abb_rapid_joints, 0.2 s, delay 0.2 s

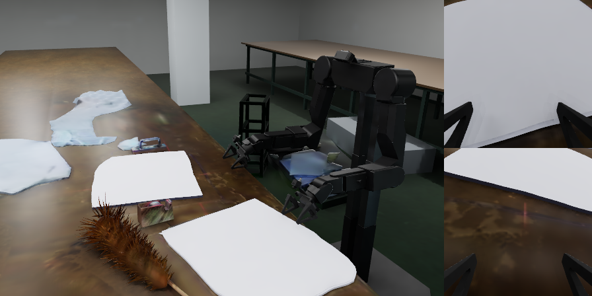R joints -6 10 0 -87 0 1 35, 613 -278 54, 85 -9 -52, -1 -99 16, 99. L joints 5 -8 -1 85 1 -1 -34, 605 263 34, 83 6 -55, -2 -99 -14, 99. Torso joints 0. Base. Camera 1374 1364 787, -38 -86 -34, -92 40 0
T_ROB_R: MoveAbsJ [-6.4,9.6,0.0,-86.5,-0.3,0.6,34.6], vmax, fine, tool0;
T_ROB_R: g_MoveTo 99.0;
T_ROB_L: MoveAbsJ [5.5,-8.5,-0.6,85.2,0.7,-1.1,-34.2], vmax, fine, tool0;
T_ROB_L: g_MoveTo 99.2;
Set_torso [0.0];
Set_base [0.0,0.0,0.0];

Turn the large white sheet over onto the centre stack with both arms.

Set_base [10.0,16.9,0.1];
